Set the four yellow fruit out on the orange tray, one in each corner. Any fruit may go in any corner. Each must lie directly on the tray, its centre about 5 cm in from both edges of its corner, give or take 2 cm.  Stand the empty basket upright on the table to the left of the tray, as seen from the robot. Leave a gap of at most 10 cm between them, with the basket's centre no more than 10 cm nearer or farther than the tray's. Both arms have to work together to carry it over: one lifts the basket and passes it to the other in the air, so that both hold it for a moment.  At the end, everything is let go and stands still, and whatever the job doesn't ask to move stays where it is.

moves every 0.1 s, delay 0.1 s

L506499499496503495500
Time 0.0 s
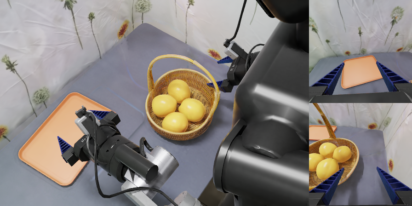C556 R544713426428560535543499590104e649646374 L440681361428528564566499575103e541673277

L511498498491506491500
L513492498490509491500e459492478
L515493498490510489500e453489478
L516496498488510490500
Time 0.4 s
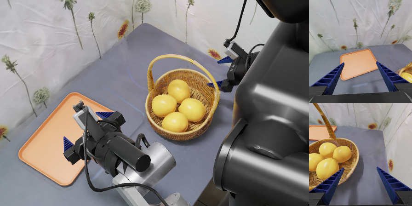C556 R544713426428560535543499590104e649646374 L446682360441546566573497568103e531671272

L517497500488511492500
L519500501488512492500
L519501502488511492500
L520504503488512493500
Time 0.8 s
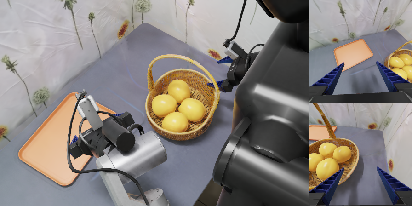C556 R544713426428560535543499590104e649646374 L455683359460566564583497555103e513666269

L523507504488513494500
L524509505488513495489
L525510507488513495489
L526513508487514496494e467482510
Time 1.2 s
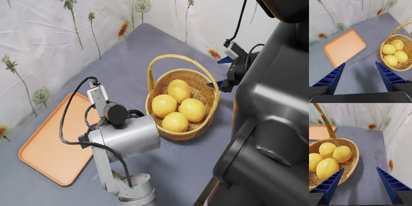C556 R544713426428560535543499590104e649646374 L465686361478579557592497539096e500662273

L527514509487514496500e466479510
L527515510487515497500
L528516511488515498500
L529516513488515498500e477487527
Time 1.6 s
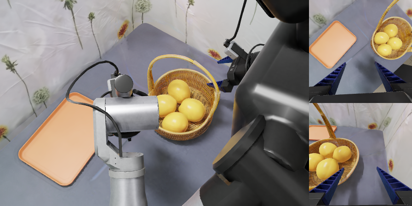C556 R544713426428560535543499590104e649646374 L477692365493590544598498519093e489656280

L528516513488515499500e476484529
L524515513488514500500
L527516514488514499500
L516509510493509500500e488487523
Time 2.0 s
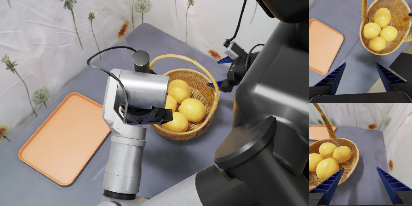C556 R544713426428560535543499590104e649646374 L488699370503596528600497499093e481652293

L512507508494507500500e486483520
L511508508492508501500
L515508510493509500500
L509506506495506500500e493486518
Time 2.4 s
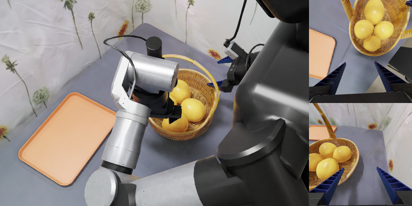C556 R544713426428560535543499590104e649646374 L495702374506598517599497486093e478648304

L507504505496504500500e490482516
L504503505496504501500
L506503506496504500500
L505503505496503500500e495486515
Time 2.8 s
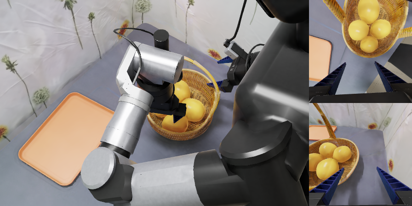C556 R544713426428560535543499590104e649646374 L498704377507599511598495480093e476643311

L505503504497503500500e493482513
L502503503497503501500
L503503503497503501500
L504502503498503500500
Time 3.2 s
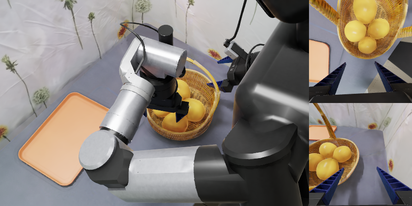C556 R544713426428560535543499590104e649646374 L500706378507600505597494476093e475639317

L502500502e496488505
Le495488502
L496500500
hold
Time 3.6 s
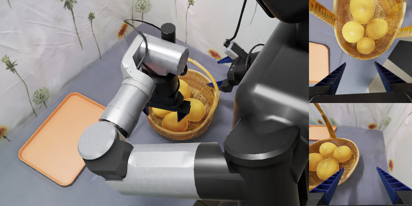C556 R544713426428560535543499590104e649646374 L501706379508600504596494474093e474637319

hold
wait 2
L509507505
L518514510500499501500
L523521512
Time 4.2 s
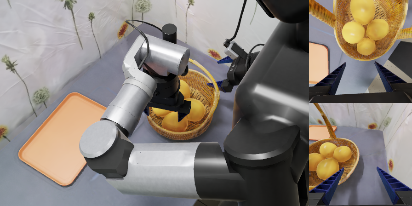C556 R544713426428560535543499590104e649646374 L503708380507600504597495475093e475638320

L521525511e510507515
L515528506e508507509
L507528504
L504526501
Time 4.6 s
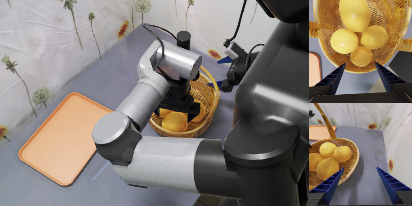C556 R544712426428560535543499590104e649646374 L510718384506600505597495475093e480641326

L504522500
L503518500
L503516500
L502510500500500500465
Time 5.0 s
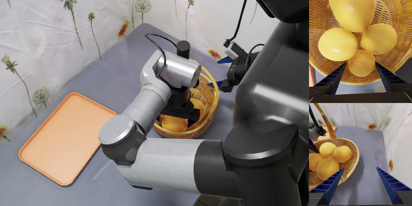C556 R544712426428560535543499590104e649646374 L511727385506600504597495475093e482645326

L502503500500500500465
L501500500500500500478
L501500500500500500481
L501500500500500500482
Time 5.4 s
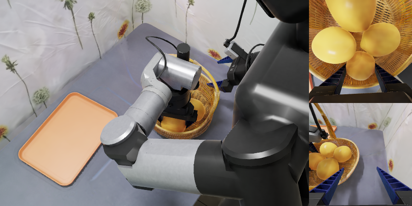C556 R544712426428560535543499590104e649646374 L511728385506600504597495475077e483646326

L501500500500500500482
hold
L500489500
L499479499
L495469500
L493465499
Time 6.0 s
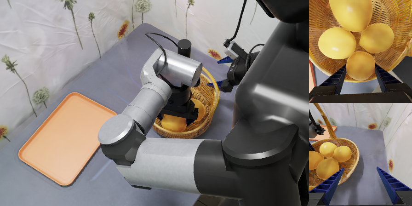C556 R544712426428560535543499590104e649646374 L511723384507600503597495475077e481643326

L487466497
L482469493
L479475491
L479479492
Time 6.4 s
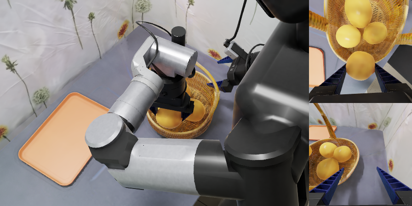C556 R544712426428560535543499590104e649646374 L505710381507600504597495475077e476637323

L487488495
L496495500e496492497
Le497494500
hold
